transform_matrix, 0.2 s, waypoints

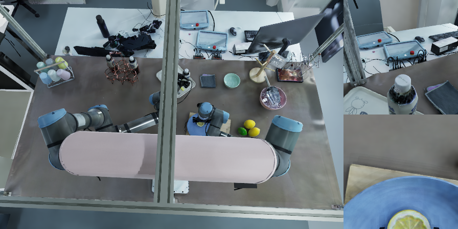R 385 -222 36, 0 0 -100, -1 -100 0, 67. L 677 -70 214, 75 -32 -57, -39 -92 0, 87. Camera -142 -28 1608, 35 2 -94, 3 -100 -1
right matrix: 1.000 -0.009 -0.002 0.385 -0.009 -1.000 0.000 -0.222 -0.002 0.000 -1.000 0.036; gripper: 0.067
left matrix: 0.530 -0.388 0.754 0.677 -0.219 -0.922 -0.320 -0.070 0.819 0.004 -0.574 0.214; gripper: 0.087

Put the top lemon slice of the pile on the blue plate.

right matrix: 1.000 -0.007 -0.003 0.387 -0.007 -1.000 0.004 -0.222 -0.003 -0.004 -1.000 0.071; gripper: 0.068
left matrix: 0.527 -0.382 0.759 0.677 -0.222 -0.924 -0.311 -0.070 0.820 -0.004 -0.572 0.214; gripper: 0.088
